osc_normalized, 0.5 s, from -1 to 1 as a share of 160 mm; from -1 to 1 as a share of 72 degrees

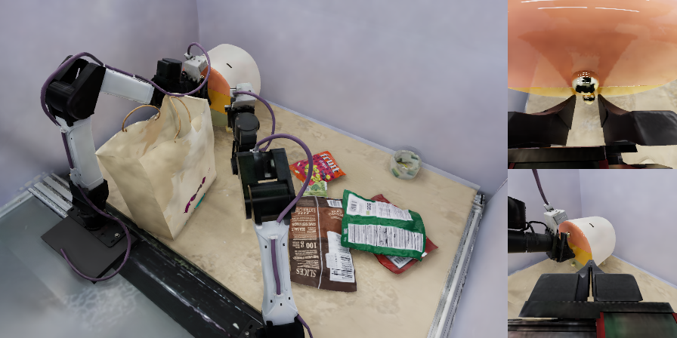R 464 158 218, 69 69 24, 71 -71 -1, 0. L 506 337 133, 91 2 -42, 2 -100 0, 44. Camera -184 -364 819, 56 39 -73, 58 -82 0

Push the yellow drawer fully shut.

[0.000, 0.000, -0.002, 0.000, 0.000, 0.000, 1.00, 0.000, 0.000, 0.000, 0.000, 0.000, 0.000, 0.00]
